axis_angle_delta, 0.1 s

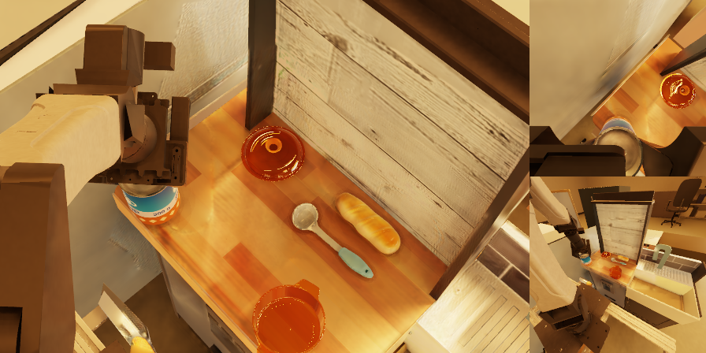R 268 261 78, 32 29 -90, 69 -73 1, 61. Camera 107 -119 806, 33 35 -88, 73 -69 0

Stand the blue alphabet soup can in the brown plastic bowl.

position: 0.6 -1.9 4.9; rotation: 0.61 -0.43 -0.67 4.8; gripper: 4.9
